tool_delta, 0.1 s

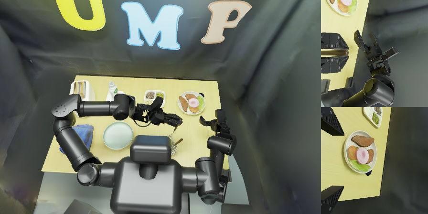R 335 1122 650, -17 57 81, 98 0 20, 108. L 121 966 515, 87 49 5, 13 -14 -98, 14. Camera 1266, 1 85 53, 100 -1 0

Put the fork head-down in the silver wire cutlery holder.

L481498507500500500486
